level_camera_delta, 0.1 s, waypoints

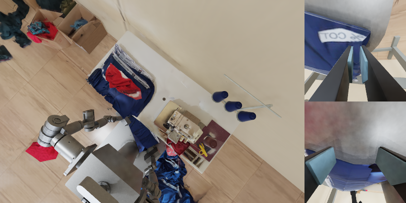R -10 1640 -293, -10 95 30, -79 10 -60, 70. L -232 1635 24, 32 94 8, -58 13 81, 10. Camera 1308, 0 99 11, 100 0 0

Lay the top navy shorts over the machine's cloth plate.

R499500499 L500500500500500500490
